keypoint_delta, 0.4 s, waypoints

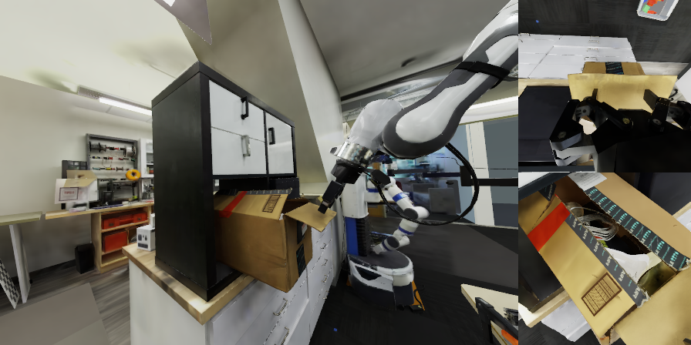R 207 112 501, -41 87 28, -58 -1 -82, 88. Camera 373, 0 -4 100, 100 5 0

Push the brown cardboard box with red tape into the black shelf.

R497572506485488512484489513
